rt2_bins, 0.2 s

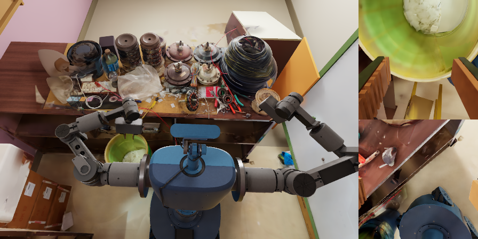R 385 -409 143, 28 2 -96, -65 -74 -20, 68. L 275 345 27, -20 16 -97, 5 -98 -18, 39. Camera -191 41 1131, 47 2 -88, 4 -100 0

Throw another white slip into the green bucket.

0 128 128 128 128 128 128 0 136 124 128 128 126 130 112
